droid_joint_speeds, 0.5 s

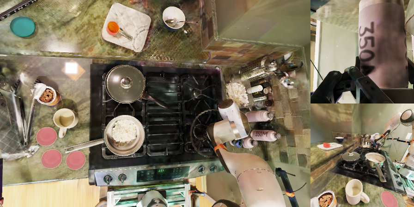R joints -51 23 18 -112 -70 102 135, 348 -502 94, -57 -65 -50, 76 -65 0, 65. Camera 444 216 929, 13 -23 -96, -1 -97 23

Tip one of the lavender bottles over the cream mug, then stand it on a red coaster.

[0.01, 0.01, -0.01, 0.00, 0.00, -0.01, -0.01, 0.72]
